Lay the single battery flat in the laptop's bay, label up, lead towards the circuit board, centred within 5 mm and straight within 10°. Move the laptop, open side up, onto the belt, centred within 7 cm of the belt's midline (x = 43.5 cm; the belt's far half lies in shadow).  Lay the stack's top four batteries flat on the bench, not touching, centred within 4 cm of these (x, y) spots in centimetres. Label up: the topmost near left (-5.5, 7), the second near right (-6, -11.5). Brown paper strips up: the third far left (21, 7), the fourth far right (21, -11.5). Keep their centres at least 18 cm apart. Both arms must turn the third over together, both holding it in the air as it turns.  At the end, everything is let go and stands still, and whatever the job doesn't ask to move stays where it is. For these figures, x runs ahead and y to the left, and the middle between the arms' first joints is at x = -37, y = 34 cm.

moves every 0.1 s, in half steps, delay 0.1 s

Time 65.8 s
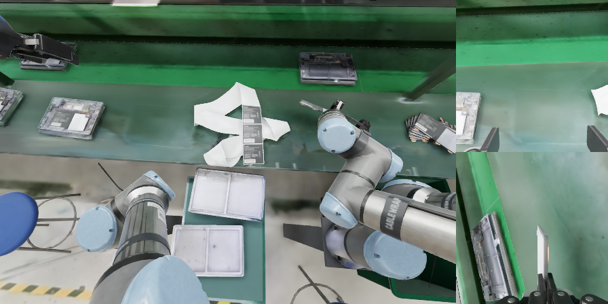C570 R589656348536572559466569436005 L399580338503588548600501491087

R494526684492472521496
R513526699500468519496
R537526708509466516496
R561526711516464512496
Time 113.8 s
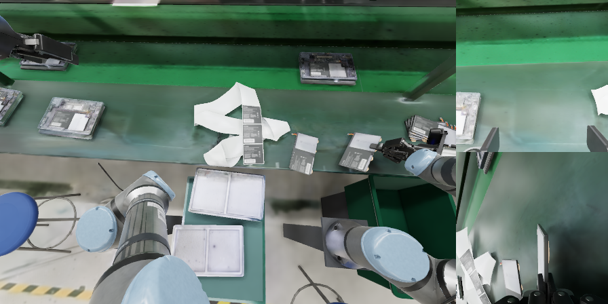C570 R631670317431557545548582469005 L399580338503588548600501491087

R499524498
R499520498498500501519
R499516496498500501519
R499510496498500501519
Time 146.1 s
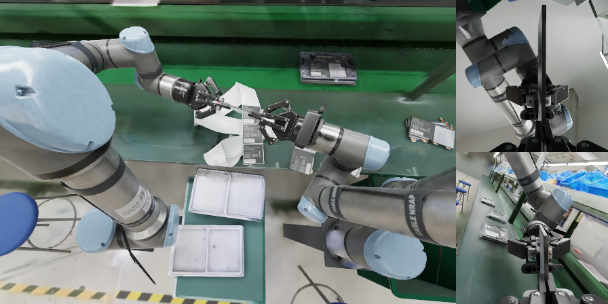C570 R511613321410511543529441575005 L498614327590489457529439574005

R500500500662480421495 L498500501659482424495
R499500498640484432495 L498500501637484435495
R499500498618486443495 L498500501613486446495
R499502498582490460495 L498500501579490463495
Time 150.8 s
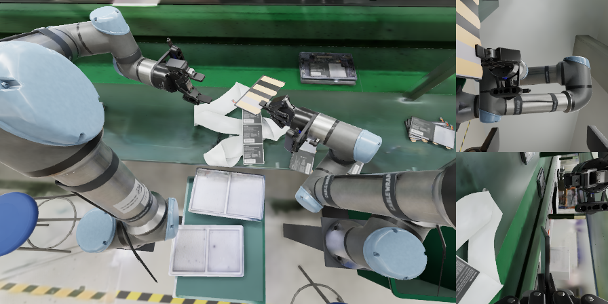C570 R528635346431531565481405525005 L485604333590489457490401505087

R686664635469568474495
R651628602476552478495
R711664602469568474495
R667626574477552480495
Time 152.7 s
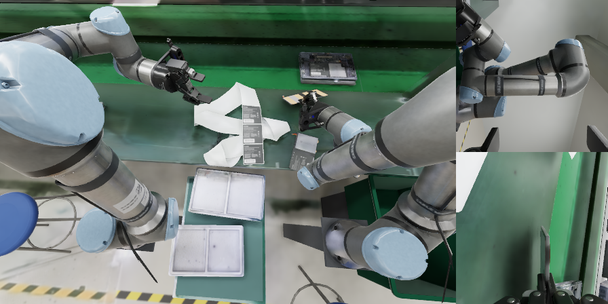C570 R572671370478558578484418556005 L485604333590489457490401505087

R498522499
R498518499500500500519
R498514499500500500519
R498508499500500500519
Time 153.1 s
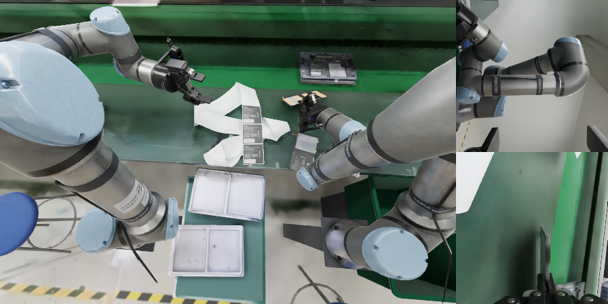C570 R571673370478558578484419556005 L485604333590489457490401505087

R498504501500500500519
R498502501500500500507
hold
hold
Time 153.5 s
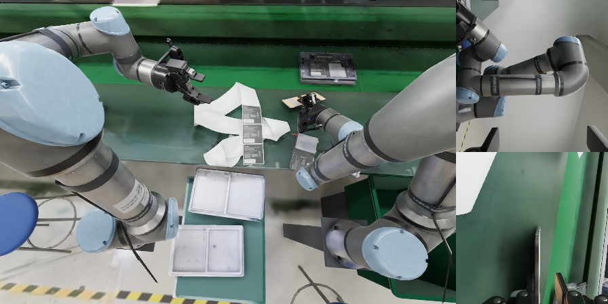C570 R571674370478558578484419556024 L485604333590489457490401505087

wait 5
R503508495
R503518491
R504528486
R505534484
R505536484
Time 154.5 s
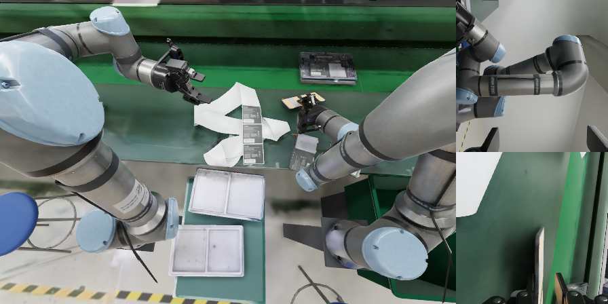C570 R571676369477558578484418555024 L485604333590489457490401505087

R505536484
R508528479
R508522472
R509512468
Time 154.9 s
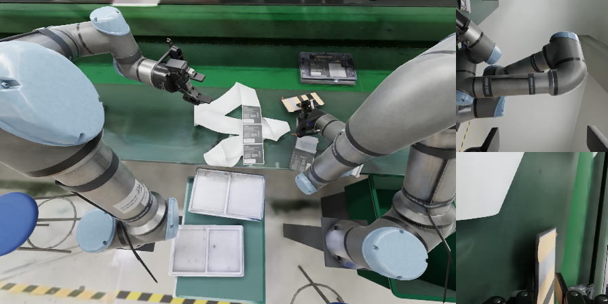C570 R572680367477558578484418555024 L485604333590489457490401505087

R510504465
R508500472
R508480472
R508462472
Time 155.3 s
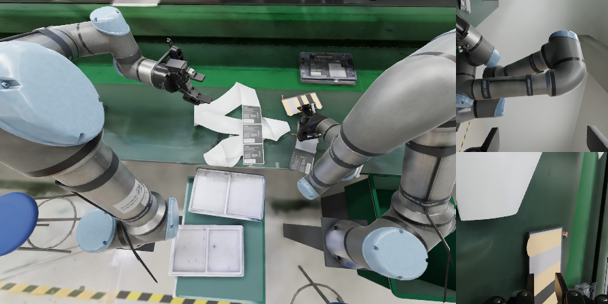C570 R573680364478558578484418555024 L485604333590489457490401505087

R508458479500500500521
R505460484500500500521
R505468490500500500540
R503474495500500500540
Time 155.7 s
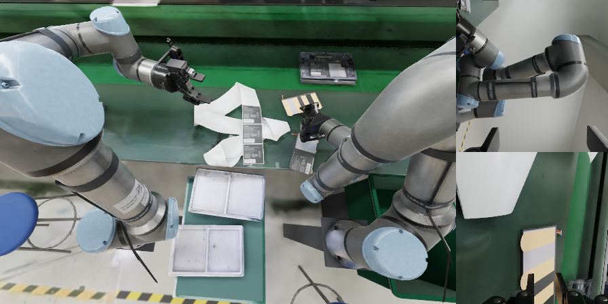C570 R574675361477558579484418555038 L485604333590489457490401505087

R501476498500500500540
R501478498500500500540
R501484498500500500529
R501490498500500500524
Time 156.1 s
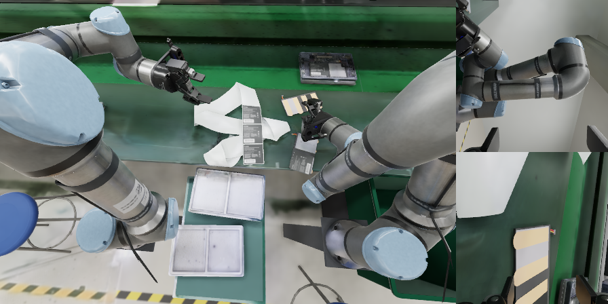C570 R574672361477557579484418555077 L485604333590489457490401505087

R501494498500500500511
hold
hold
hold
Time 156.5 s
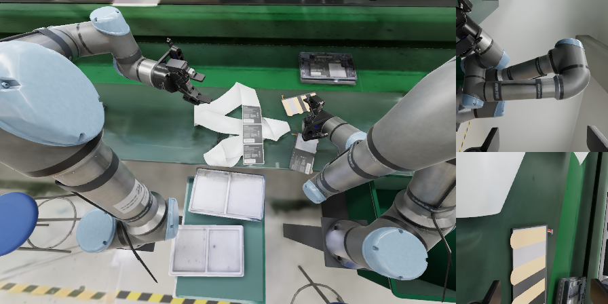C570 R574671361477557579484418555088 L485604333590489457490401505087

hold
R504502501498502501500
R512504505495506504500
R524506511490514509500
R539508519484526517500
R556510527480536525500
R574512530475548533500
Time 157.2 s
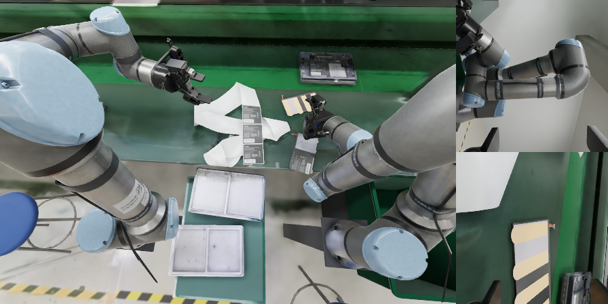C570 R577672362480560577492420560088 L485604333590489457490401505087

R592512533472558538500
R606512532467568544500
R620510530467578548500
R633506524466586552500
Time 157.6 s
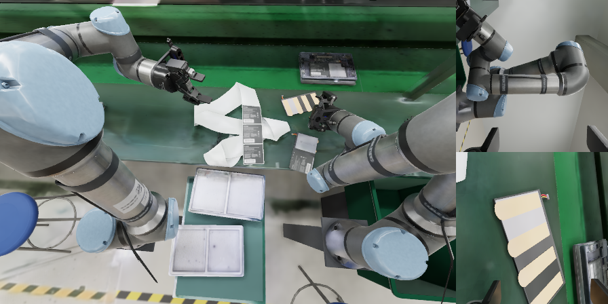C570 R588674366489567573520429568088 L485604333590489457490401505087

R641502517466592554500
R649496509466596554500
R654490499468600554500
R655486488470602553500
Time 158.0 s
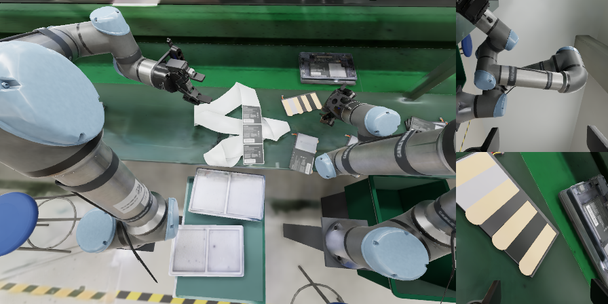C570 R605674367499576565560448561088 L485604333590489457490401505087

R652482478474602552500
R646478470475600549500
R637474462478596544500
R625474457481588539500
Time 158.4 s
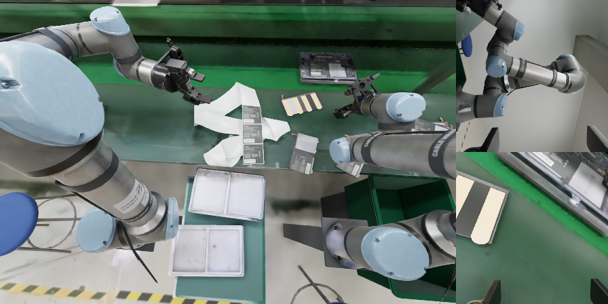C570 R623672365508584554589470534088 L485604333590489457490401505087

R612472457483580534500
R594474459486570529500
R575478464491556524500
R554484473493542517500
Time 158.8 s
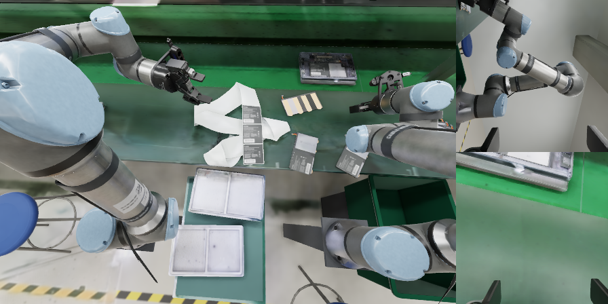C570 R636670359512589544599485505088 L485604333590489457490401505087

R535488483497526509500
R520492492498516507500
R511496496499508502500
R506496500
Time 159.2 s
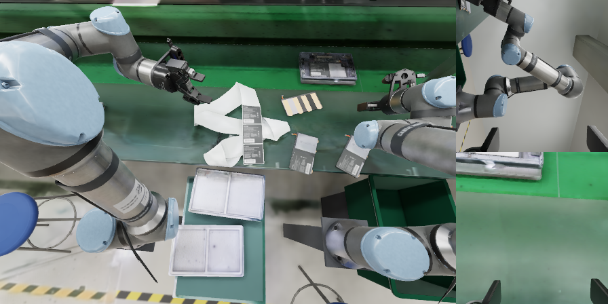C570 R640668357513590542599489494088 L485604333590489457490401505087

R502498501
R503498503
hold
hold
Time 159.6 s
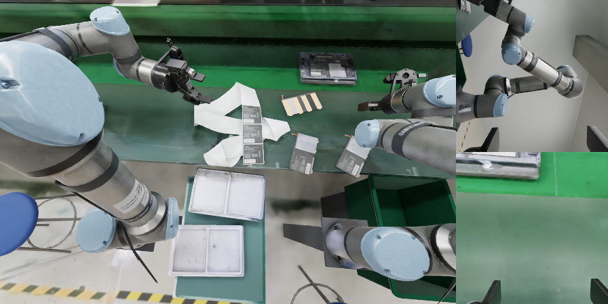C570 R640668357513590541599489494088 L485604333590489457490401505087

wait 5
R502500499501502502500
R511502501499510504500
R526506503497520509500
R544510505494534514500
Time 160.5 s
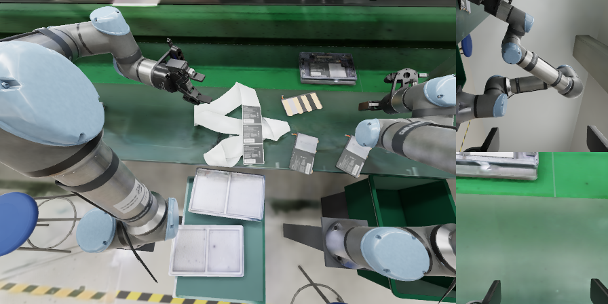C570 R641668358513590541599490491088 L485604333590489457490401505087

R564516505491550517500
R585518505490564522500
R604522504487578527500
R619524499486590529500
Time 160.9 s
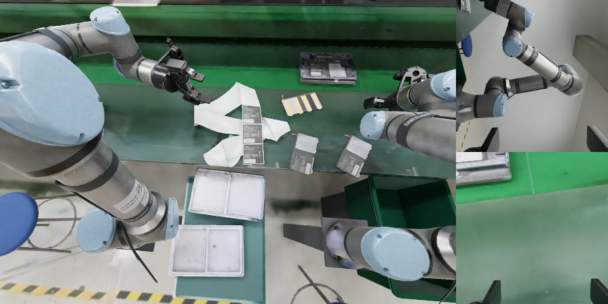C570 R649670358514593535595497470088 L485604333590489457490401505087

R634526492485600532500
R644528485485610532500
R654528476483616532500
R660528468482622531500
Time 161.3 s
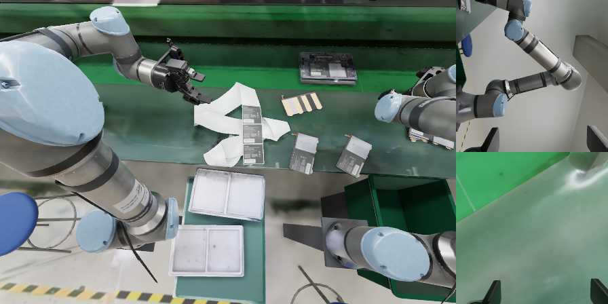C570 R666673358513596523574505433088 L485604333590489457490401505087

R660528457482624531500
R660526449482624529500
R656524442483622526500
R648522436482618524500
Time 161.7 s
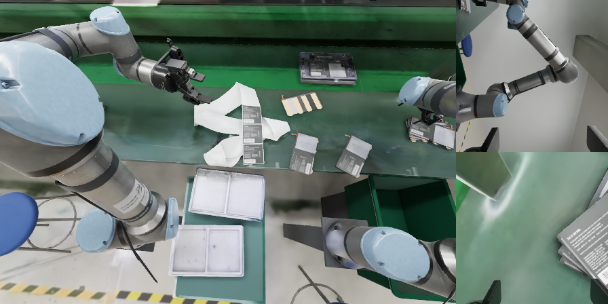C570 R685677353509599509531506405088 L485604333590489457490401505087

R638520432483612520500
R625518430482602518500
R611514432484592515500
R593512440485578513500
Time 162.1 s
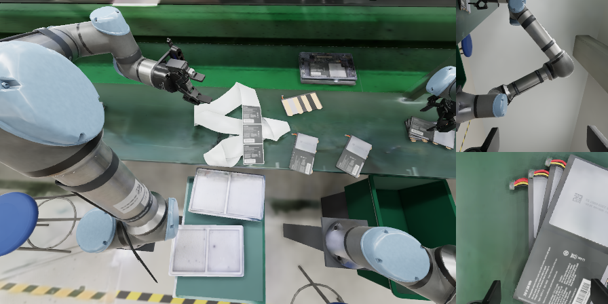C570 R702679345503600499485500401088 L485604333590489457490401505087

R575508450488564510500
R553506463492546507500
R532504475495530506500
R519502486497518503500
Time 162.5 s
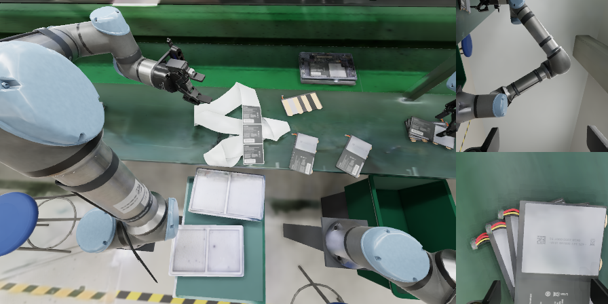C570 R710680339498600495461494408088 L485604333590489457490401505087

R508502493499508502500
R503500497
hold
hold
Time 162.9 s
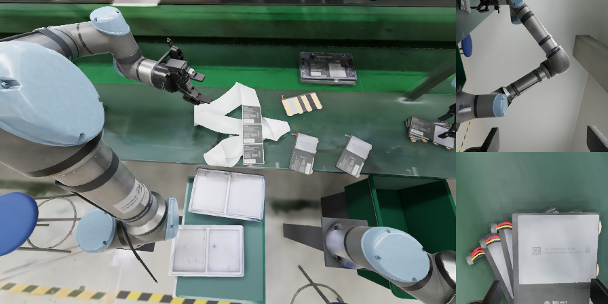C570 R711680338497600494458493409088 L485604333590489457490401505087

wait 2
R499510498
R499518496
R498524494
R496526495
R496522495
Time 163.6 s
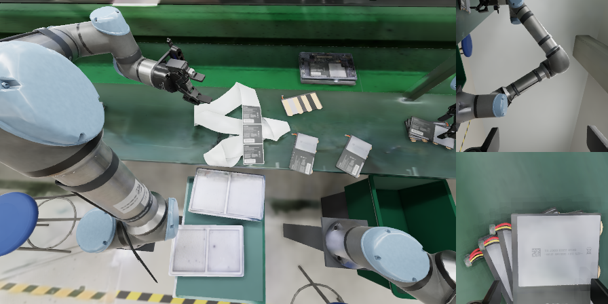C570 R711682338497600494458493409088 L485604333590489457490401505087

R496518495
R496514495
R496510493
R494506487500502500500
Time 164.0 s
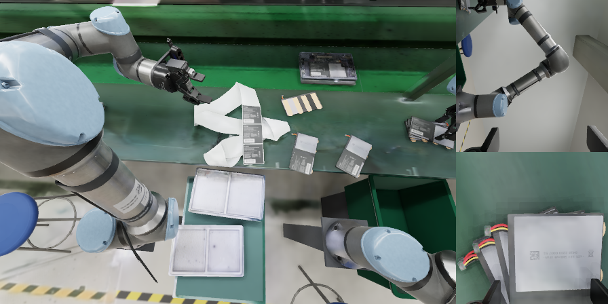C570 R711684338497600494458493409088 L485604333590489457490401505087

R490504480
R488502474500506500500
R485498473500508500500
R485498471500510500500
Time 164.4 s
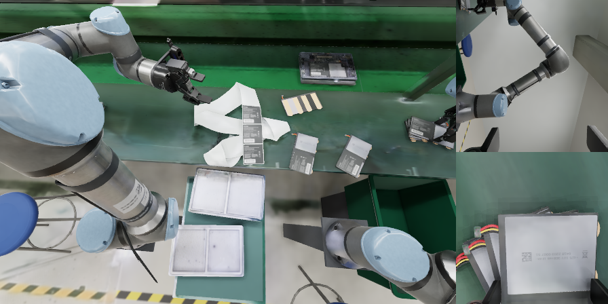C570 R710685335496600494457493410088 L485604333590489457490401505087

R482498470500510500500
R482498470499510498500
R482500470499510498500
R486488475503508497500
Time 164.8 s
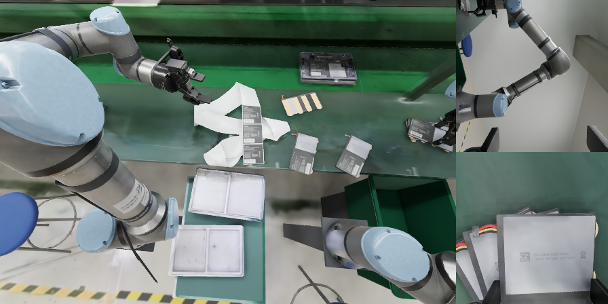C570 R708684332496600494453493412088 L485604333590489457490401505087

R492478481507506496500
R494476479519504488485
R496476474532502482485
R496478468541500477472
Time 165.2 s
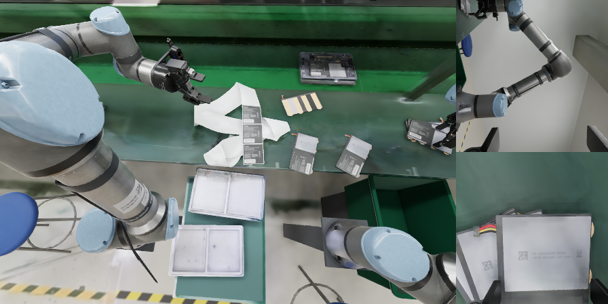C570 R707682329499600499450498413088 L485604333590489457490401505087

R496480466546500473472
R495482470537500478486
R495484470537500478475
R496484472535500479487
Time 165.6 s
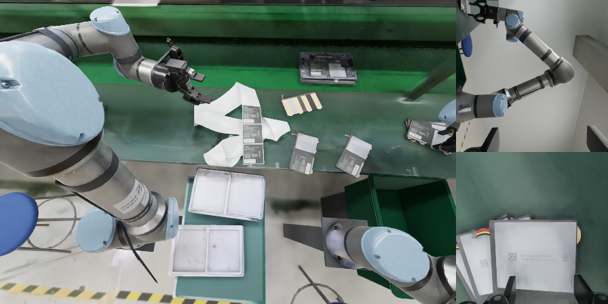C570 R707680326509598516451518415060 L485604333590489457490401505087

R496486474534500481487
R496486474532500482475
R495486476530498482486
R495488476528498483487
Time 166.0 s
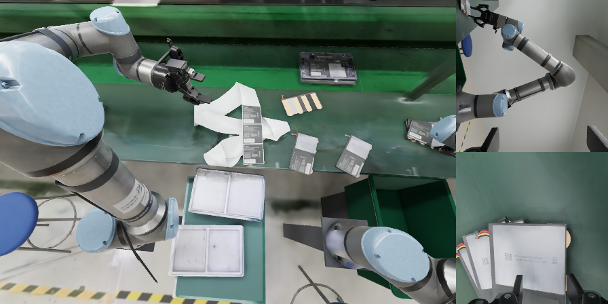C570 R706679323516594529453534418047 L485604333590489457490401505087

R495488478526498484488
R497490484519500488500
R498492486521500487492
R498494486521500487492
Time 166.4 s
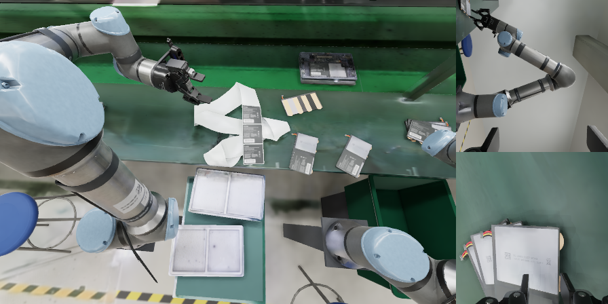C570 R706678321522590539456545422035 L485604333590489457490401505087

R496496487523500487492
R496496487523500487490
R496496487519500488500
R496498489523500487500
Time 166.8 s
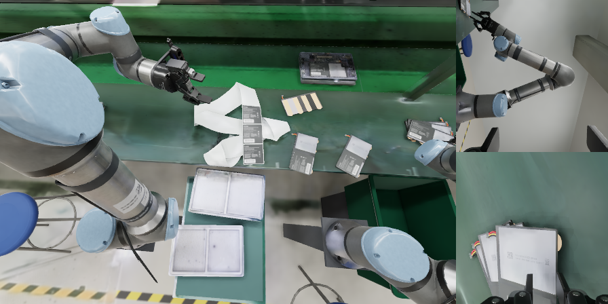C570 R706677319527584547458554427027 L485604333590489457490401505087

R497500490525500486500
R496502493527500485500
R496504493527500485500
R496504493524500484500
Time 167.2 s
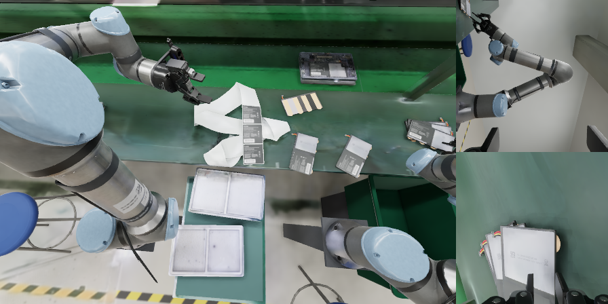C570 R706677318531577555461564433025 L485604333590489457490401505087

R496504493524500484500
R496502493524500484500
R496502495525500486500
R496502495523500487500
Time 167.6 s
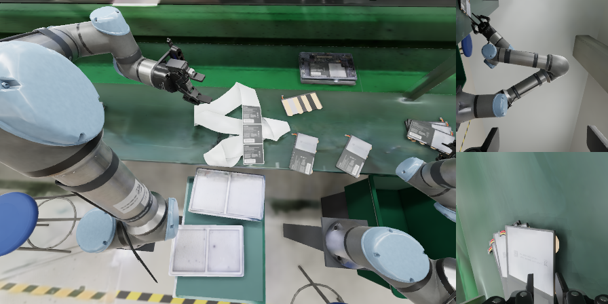C570 R705677318536569563466573440025 L485604333590489457490401505087

R496502495523500487500
R496502495523500487500
R496502493523500487500
R496502493525500486500
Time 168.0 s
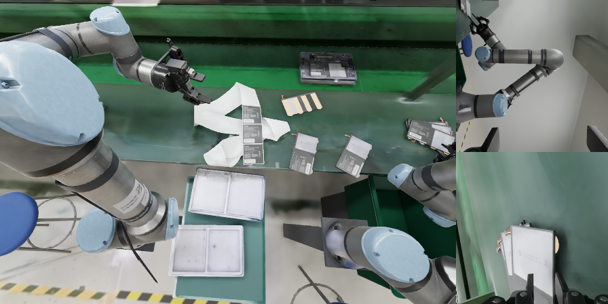C570 R705678318540560569470580448025 L485604333590489457490401505087

R496502493521500487500
R496502495516500491500
R497500497509500495500
R498500499505500496500
